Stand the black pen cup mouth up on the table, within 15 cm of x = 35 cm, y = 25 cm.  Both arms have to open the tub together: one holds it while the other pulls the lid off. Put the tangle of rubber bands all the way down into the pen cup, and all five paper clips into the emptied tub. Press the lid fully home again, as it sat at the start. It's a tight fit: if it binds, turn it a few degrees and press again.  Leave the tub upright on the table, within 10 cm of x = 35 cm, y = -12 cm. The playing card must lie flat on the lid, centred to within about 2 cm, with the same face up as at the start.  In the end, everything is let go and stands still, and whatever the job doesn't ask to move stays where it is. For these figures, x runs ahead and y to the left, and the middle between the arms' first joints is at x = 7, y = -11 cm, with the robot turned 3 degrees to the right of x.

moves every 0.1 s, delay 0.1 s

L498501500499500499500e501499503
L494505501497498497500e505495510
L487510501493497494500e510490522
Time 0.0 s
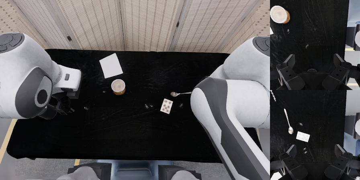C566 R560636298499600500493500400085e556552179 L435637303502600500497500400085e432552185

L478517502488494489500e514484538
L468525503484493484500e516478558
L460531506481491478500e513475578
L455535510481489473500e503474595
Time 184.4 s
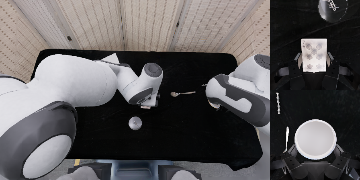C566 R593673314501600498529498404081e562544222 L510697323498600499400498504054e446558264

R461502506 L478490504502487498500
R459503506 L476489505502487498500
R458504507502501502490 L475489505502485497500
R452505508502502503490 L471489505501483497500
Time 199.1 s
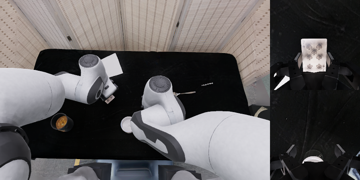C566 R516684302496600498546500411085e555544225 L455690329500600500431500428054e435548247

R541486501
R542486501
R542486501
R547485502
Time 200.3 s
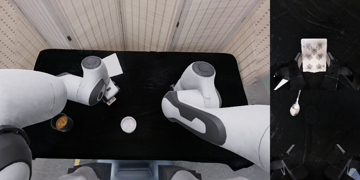C566 R549678313496600499546501411085e562544221 L458691325500600498429498430054e436548246

R536487503 L523494471502497500500
R537488504 L522492471503497500500
R535489503 L519492472503496500500
R534490503499498498500 L518492473503496500500
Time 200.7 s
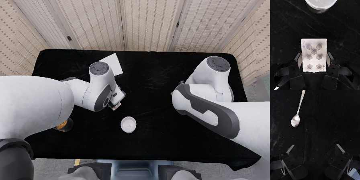C566 R559675316495600500546502411085e563544221 L466692318500600497429498430054e438547243

R533492503499498498500 L516493474503496500500
R529494502499498498500 L514493478503497500500
R520496499498498498500 L509494484504497500500
R517498498497498497500 L507494486504497500500
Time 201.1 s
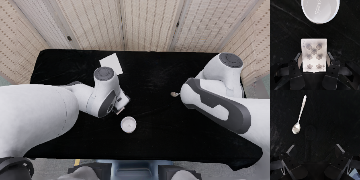C566 R567673319495600501545503411085e564544221 L470691313500600497428498430054e440546240

R515499498497498497500 L506495487503496500500
R516500498497498497500 L506495487503496500500
R517500498497498498500 L507494487503496499500
R518500498497498498500 L507494487503496499500
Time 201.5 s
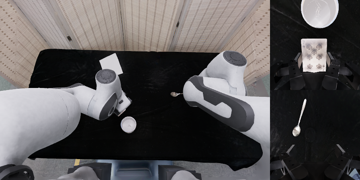C566 R569672320495600501545503411085e565544221 L472691311500600497429498430054e440546238

R517499498498498498500 L506494487503497500500
R516499498498498498500 L505494488503497500500
R512500496498498498500 L504494490503497500500
R509501495497498498500 L503494491503497500500
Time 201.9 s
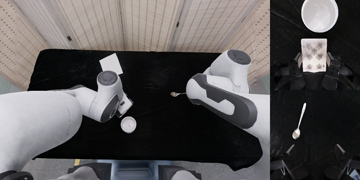C566 R572672320496600501546503411085e565544222 L473691309500600497429498430054e441546237

R507501495497498498500 L501495493503496500500
R506501495497498498500 L501495493503496500500
R506501495497498498500 L501495493503496500500
R506501494497498498500 L501495493503497500500
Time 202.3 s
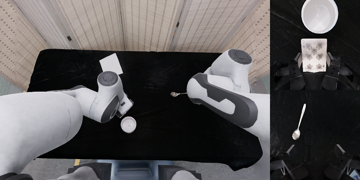C566 R572672320496600500546502411085e565544222 L473691309500600498429498429054e441545236

R506501495498498498500 L500495494503497500500
R504500497 L500495495
L499497498
hold
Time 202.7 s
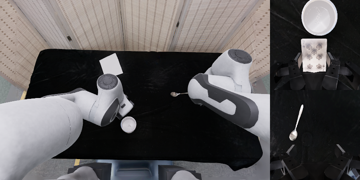C566 R574672319498600498547500412085e565544222 L473690307500600500431500428054e441545233

hold
R498500500 L501502501
R498500500 L501503501
R498500500 L501503501
L501503501
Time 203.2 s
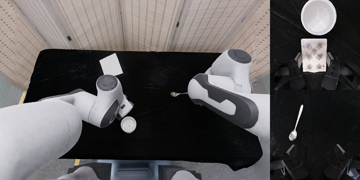C566 R574672319498600498548500412085e565544222 L473689307499600501431500427054e441545232

L501503501
L501503501
L501503501
L501502501
L501502502
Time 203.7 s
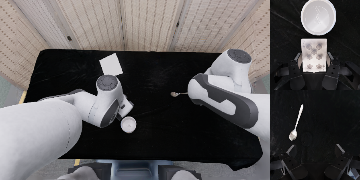C566 R574672319498600498548500412085e565544222 L473690307499600501431500427054e441545232

L501501502
L501500502
L501500503
L501499503
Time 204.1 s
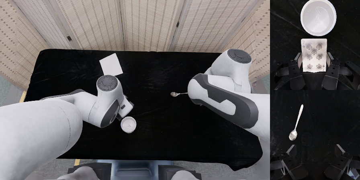C566 R574672319498600498548500412085e565544222 L473690307500600500431500427054e441545233

L500499502
hold
hold
hold
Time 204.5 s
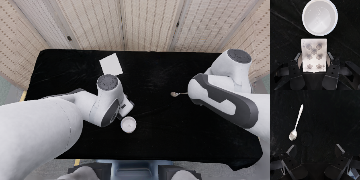C566 R574672319498600498548500412085e565544222 L474690307500600500431500427054e442545233

hold
L503501494
L507501488
L516503476
L525504464
L522503467
L522502463
L521500463
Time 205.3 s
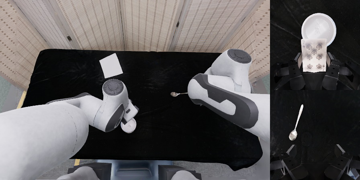C566 R574672319498600498548500412085e565544222 L481692300501600498430499428054e443545232

L514499471503499501500
L510499475503499502500
L505500479504499502500
L501503485504499501500
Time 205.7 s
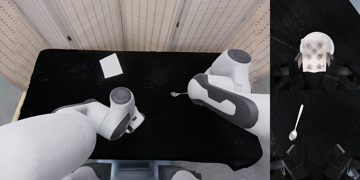C566 R574672319498600498547500412085e565544222 L487694293501600497430498428054e444545231

L498505489504499501500
L497506492503499501500
L497506494503499501500
L498505495
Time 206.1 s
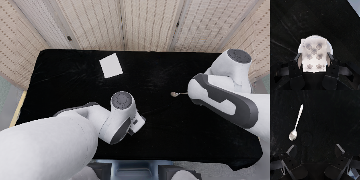C566 R574672319498600498547500412085e565544222 L487695291501600498431500428054e445545231

L498504495
L498503495
L498502495
L498502496501500502509
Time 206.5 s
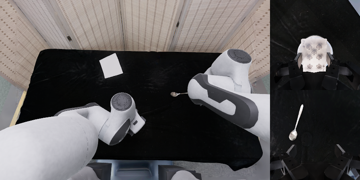C566 R574672319498600498547500412085e565544222 L487696291501600499431500428054e445545231

L498501497501500501509
L498500499500500501508
hold
L499495501
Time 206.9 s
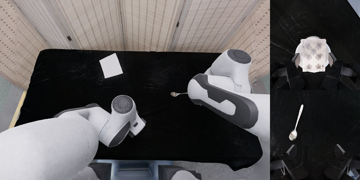C566 R574673319498600498547500412085e565544222 L487696289500600500431500428063e445545230

L499491502
L498482502
L496473502
L488462503500501500522
L482453504501502500522
L470446505502502500519
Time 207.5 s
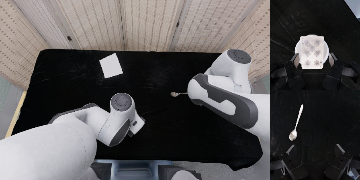C566 R574673319498600498547500412085e565544222 L484691290499600498432498427078e444545223

L462442505502501499507
L463449502
L469457498501501498500
L483472494501502497500
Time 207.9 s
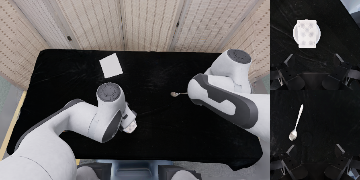C566 R574673319498600498547500412085e565544222 L473677294497600500432498426085e440545207

L495484492500502497500
L502492492499503497500
L505496492498503497500
L506496493498503496500
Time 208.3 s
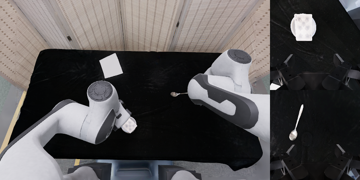C566 R574672319498600499547500412085e565544222 L470674294497600502432499426085e439546200

L506496493498502496500
L505495495498502497500
L502495497
L501496499
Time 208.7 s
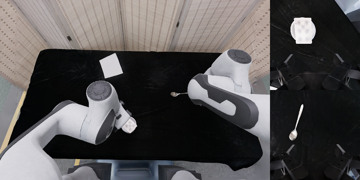C566 R574672319498600499547500412085e565544222 L471674292499600499431499428085e438546200

L500496500
L500498500
hold
hold
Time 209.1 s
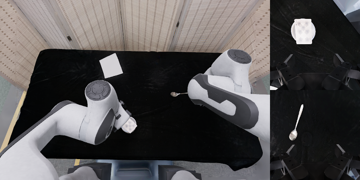C566 R574672319498600499547500412085e565544222 L471673292500600500430500428085e437547199

hold
hold
hold
hold
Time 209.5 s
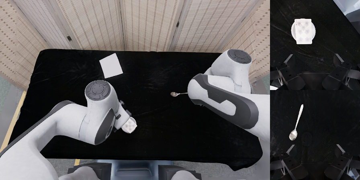C566 R574672319498600499547500412085e565544222 L471673292500600500430500428085e437547198

hold
hold
hold
hold
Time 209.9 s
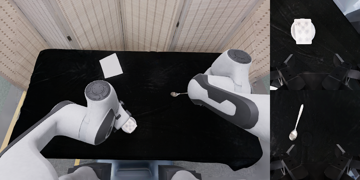C566 R574672319498600499547500412085e565544222 L471673292500600500430500428085e437547198

hold
hold
hold
hold
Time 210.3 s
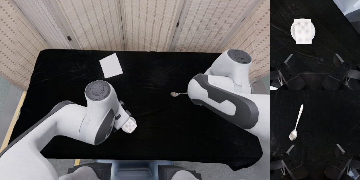C566 R574672319498600499547500412085e565544222 L471673292500600500430500428085e437547198

done
